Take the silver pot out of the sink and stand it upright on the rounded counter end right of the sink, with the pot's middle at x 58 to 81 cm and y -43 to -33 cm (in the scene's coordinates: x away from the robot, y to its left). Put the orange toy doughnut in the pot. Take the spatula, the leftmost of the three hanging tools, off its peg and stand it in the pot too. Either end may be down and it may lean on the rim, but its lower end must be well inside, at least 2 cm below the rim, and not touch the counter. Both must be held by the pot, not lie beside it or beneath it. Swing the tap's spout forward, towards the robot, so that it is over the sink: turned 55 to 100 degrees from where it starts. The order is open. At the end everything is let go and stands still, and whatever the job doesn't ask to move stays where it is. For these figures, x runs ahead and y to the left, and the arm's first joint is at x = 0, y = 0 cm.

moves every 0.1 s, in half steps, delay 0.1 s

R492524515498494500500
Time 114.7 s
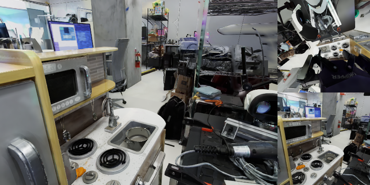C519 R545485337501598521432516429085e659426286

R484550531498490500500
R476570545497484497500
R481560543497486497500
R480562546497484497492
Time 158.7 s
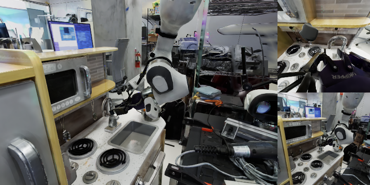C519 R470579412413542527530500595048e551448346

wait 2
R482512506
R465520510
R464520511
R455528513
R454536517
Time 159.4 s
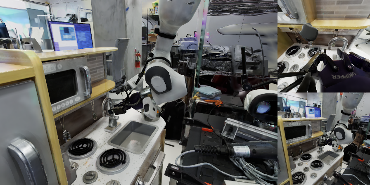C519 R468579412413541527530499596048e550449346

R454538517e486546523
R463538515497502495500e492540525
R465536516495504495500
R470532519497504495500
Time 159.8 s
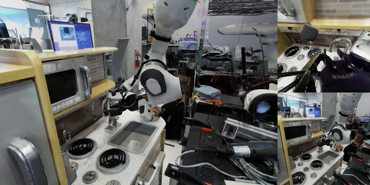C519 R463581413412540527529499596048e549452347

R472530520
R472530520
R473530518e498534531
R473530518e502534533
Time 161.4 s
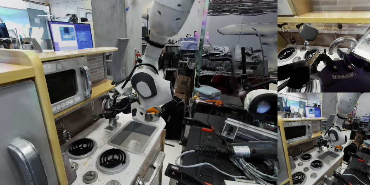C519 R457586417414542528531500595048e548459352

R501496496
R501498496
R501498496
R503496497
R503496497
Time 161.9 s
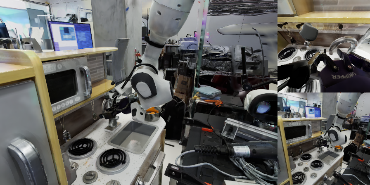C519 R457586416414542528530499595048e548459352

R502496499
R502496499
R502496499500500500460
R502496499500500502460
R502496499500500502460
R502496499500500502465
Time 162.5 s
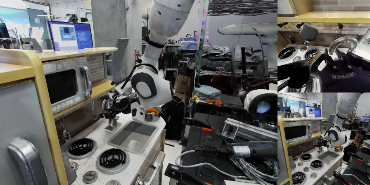C519 R457586416414542528530499595026e548459352

R502496499500500502475
R504496501500500500480
R504496501500500500480
R504496501500500500480
R504496501
R504496501
R504496501
R504496501
R511496499500490500490
R517496496500482500490
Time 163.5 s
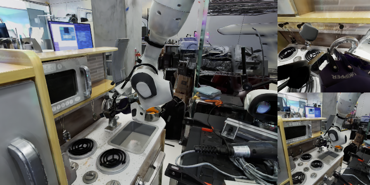C519 R457586416414543527529499596020e548458352

R526496494500470502490
R532496496500464502490
R536496497500460502490
R538498497500458502490
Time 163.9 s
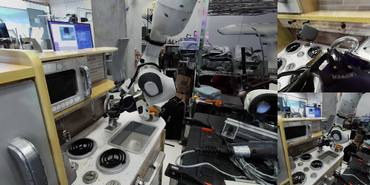C519 R460586415411543512514500599020e550458355

R539498502500458502490
R536498503499456504490
R533498506499456504490
R525498506499454506490
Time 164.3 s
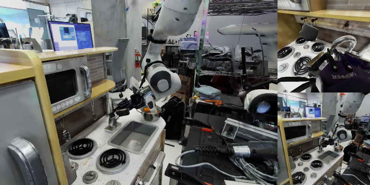C519 R469586415411545490488499599020e553459360

R517500506497452505490
R513500505497450505490
R513500507497450505490
R515500508496448507490
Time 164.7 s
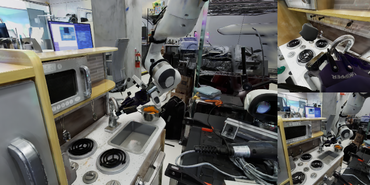C519 R473586417415545472469500595020e555462365

R516502510496448507490
R515502512496446507490
R515502514496448507490
R513502514496452507490
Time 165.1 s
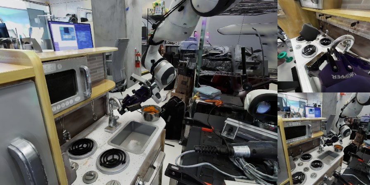C519 R477586419423545454449500586020e557470370

R511502513496456507490
R504502507496468507490
R504504507496470507490
R504504509497470505490
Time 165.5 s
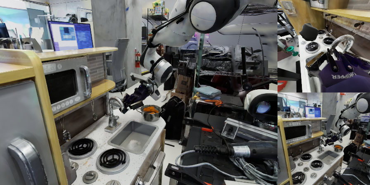C519 R479586421432545442436501576020e560479374

R506504510497466505490
R505504512497468505490
R502504507497474505490
R499504504497482505490
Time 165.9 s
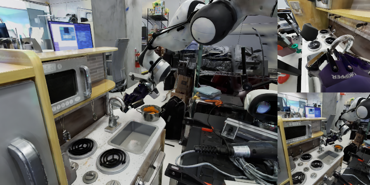C519 R481586423438544435428501569020e562486377

R498504500497486505490
R496504499499490506490
R497504497499492506490
R497504497499492506490
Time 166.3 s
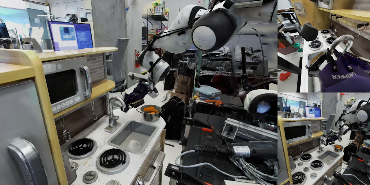C519 R481585424441544432425501566020e564490378

R497504497499492504490
R495504497499494504490
R495504497499494504490
R495504497
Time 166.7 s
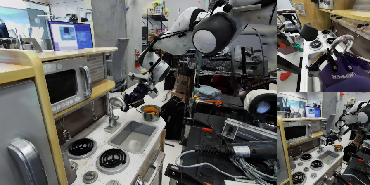C519 R481585424441542431424501565020e565492379

R495504497
R495504495
R495504495
R493504494
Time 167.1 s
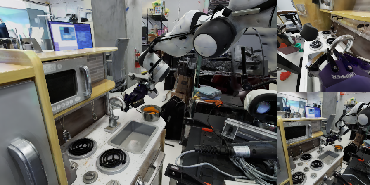C519 R481585424442541430423501564020e566495380

R493504494
R493504494
R493504494
R493504494
R493504494502500500529
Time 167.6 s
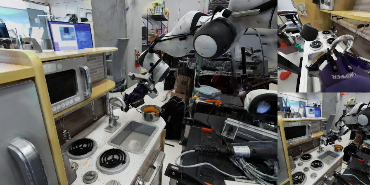C519 R481585424442541430423501564020e566495380

R493504494502500500529
R493504494502500500529
R495498503502502500520
R498488514502504500512
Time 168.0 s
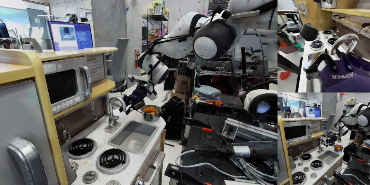C519 R481588421444541428422501562042e565496379

R499484520502506500500
R499484520502506500500
R497486514
R498490508
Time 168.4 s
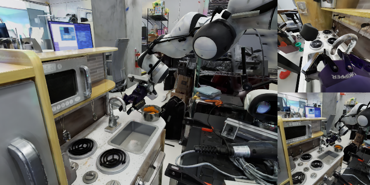C519 R481587423443542429422500562049e565496379

R498496501
hold
R499502496
R497500495
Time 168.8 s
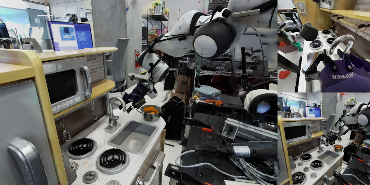C519 R481586424443542430422499563049e565495379

R518484511498504500500
R538470528500506498500
R554460541500508498500
R558464517502514499500
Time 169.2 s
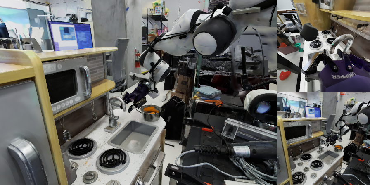C519 R484584426440542432425501566049e565491379

R549474494502512499500
R545482454505520497500
R537488437507522496500
R522492415507528496500
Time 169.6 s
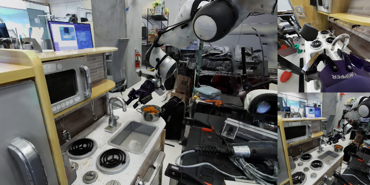C519 R489581427436542436430501572049e564481378

R507490401507532496500
R501488401507532498500
R485490405504530499500
R473490413504528501500
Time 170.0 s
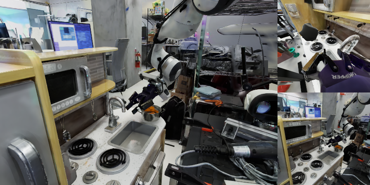C519 R488582414428545448442502582049e558465369

R460492422503526503500
R470492449505518503500
R466492454505518505500
R459492457505520505500
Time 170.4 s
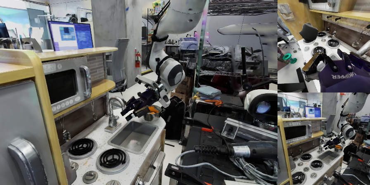C519 R483583400422545457453502588049e554456360

R448494452505524505500
R460494463505516503500
R457496458505516503500
R451494459505518505500
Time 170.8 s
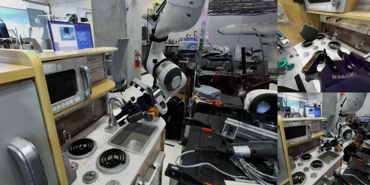C519 R476584391417544465462503593049e553453355

R443496455505522505500
R457496468505516505500
R453498467505516505500
R444498469506520508500
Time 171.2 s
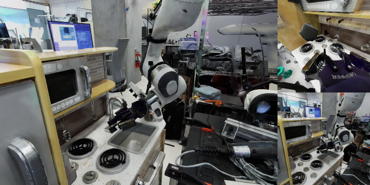C519 R469585382414543473471503596049e551451350

R435502465506522510500
R449500475506516508500
R439506478506514510500
R429512486505516512500
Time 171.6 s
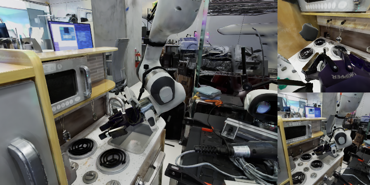C519 R462586374410540482481503598049e549451346

R417520487504520516500
R431524497505514512500
R421534501506512516500
R409540510506514518500
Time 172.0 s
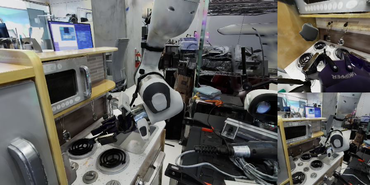C519 R455587368407535489489503599049e546454344

R394544512506516524500
R412536513505512520500
R408538512505510522500
R407536516505510522500e482596529
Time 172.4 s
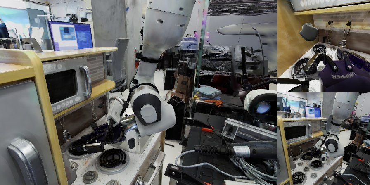C519 R445591366404529496497502600049e543461343

R402532518507510522500e489600536
R414528523505510520500
R423524534506510516500
R432520540505508512500
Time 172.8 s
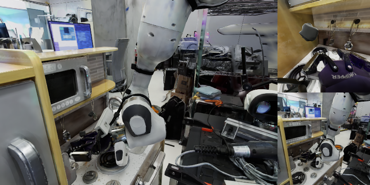C519 R435595363402522500500502600049e541470345

R437516538506506510500e505566538
R444514535506504508500e510560542
R450512535507504506500
R457512539507502506500
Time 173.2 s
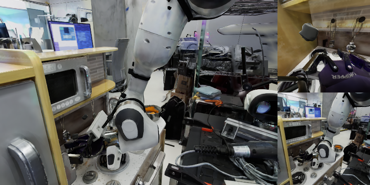C519 R429596363402520501502502600049e541475347

R459514533505500505500
R458514528505500503500e510552534
R461514525505500503500e513552536
R466510528507500506500
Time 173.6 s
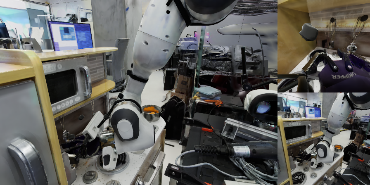C519 R426597364402520502503503600049e541478349

R474508537507500506500
R480510536507500506500
R482510530505500503500
R482508529505500503500
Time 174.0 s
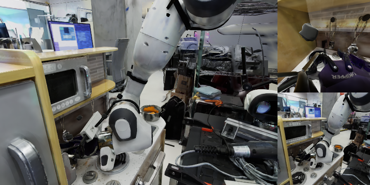C519 R425597364402519502503502600049e542480352

R481506526505500503500
R483502527505500503500
R483498525505500505500
R485494517
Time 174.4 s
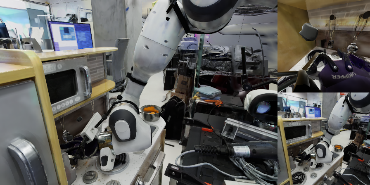C519 R424599366402519502503501600049e543482353

R488492507
R492494500
R497496495
R501498494
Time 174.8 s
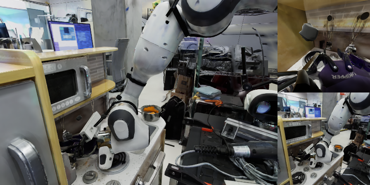C519 R422598368401517503503500600049e543484353

R503500497
R503500497
R503500497
R503500497
R503500497
R503500497
R504500499
hold
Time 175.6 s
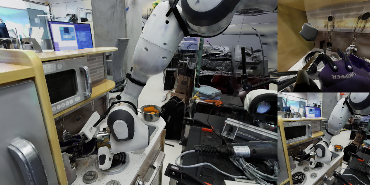C519 R422598368401517503503500600049e543484353

R504500501
hold
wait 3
R500496498
R500496498
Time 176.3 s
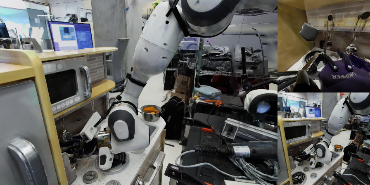C519 R422599368402517503503500600049e543484353

R500496498
R500496500
R500496500
R500494500
R479500501
R461504500
R459506500
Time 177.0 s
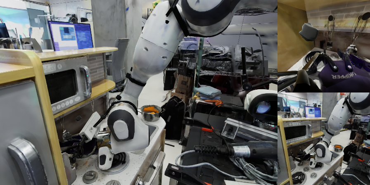C519 R422598367401517502502499600049e543484353

R452514502e499548498
R451522506e500558502
R454526509
R462526513
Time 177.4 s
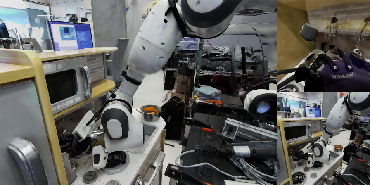C519 R417597366402518501501498600049e542485351

R465526516
R467524514
R466524512e507560506
R465522510e507560506
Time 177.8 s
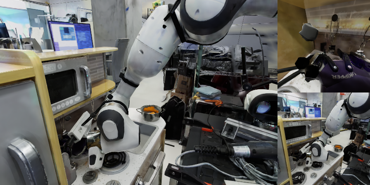C519 R414598366402517501501498600049e542489351

R466520512496504501500
R473520518496506501500
R480518522496506501500
R486518521496506501500
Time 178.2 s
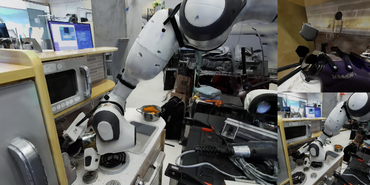C519 R410598365402518501501498600049e541493351

R489516520496506501500
R491516518
R492514516
R492510516
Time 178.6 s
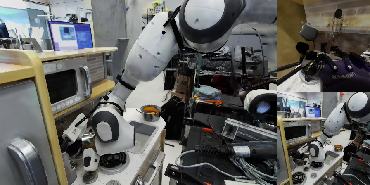C519 R410600366402518502502500600049e542495351

R490502516
R490496514
R492494506
R496494501
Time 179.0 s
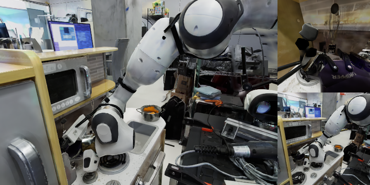C519 R409601368402517503504501600049e542498351

R499496496
R501498494
R501500494
R501500494
R501500494
R501500496
R503500497
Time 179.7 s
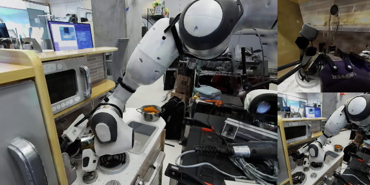C519 R408601368402517503504501600049e542498351

hold
hold
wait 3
R502500499502498500460
R502498500502498500460
